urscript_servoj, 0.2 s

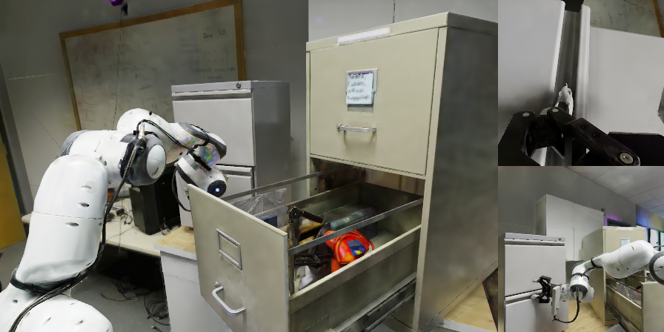R joints 6 24 12 -96 126 133 -56, 769 334 374, 61 79 10, -17 0 99, 80. Camera -176 -545 642, 81 53 -24, 53 -84 -5
servoj([0.1021, 0.4182, 0.2028, -1.6677, 2.2010, 2.3233, -0.9743])
rq_move(0)

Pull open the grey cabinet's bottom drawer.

servoj([0.0783, 0.2366, 0.2160, -1.8627, 2.2613, 2.2588, -1.0220])
